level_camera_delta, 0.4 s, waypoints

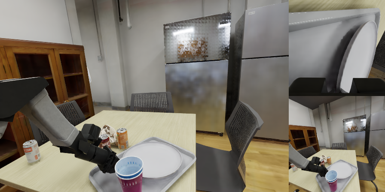R -110 408 487, 62 68 40, 55 -74 40, 8. Camera 452, -2 23 97, 100 8 0

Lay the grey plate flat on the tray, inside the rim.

R497526505500500505492
